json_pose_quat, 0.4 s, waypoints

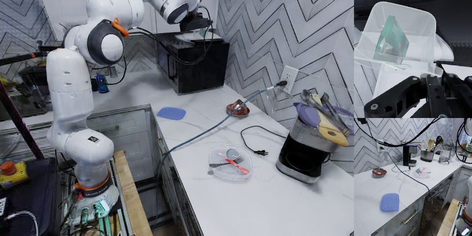R 680 416 453, 51 68 -53, -85 49 -19, 7. Camera 109 -551 589, 35 74 -57, 90 -44 -2
{"arm": {"position": [0.680, 0.416, 0.453], "rotation": [0.453, -0.476, 0.735, 0.166], "gripper": 0.007}}

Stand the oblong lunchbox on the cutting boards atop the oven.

{"arm": {"position": [0.704, 0.490, 0.456], "rotation": [0.463, -0.463, 0.738, 0.165], "gripper": 0.000}}
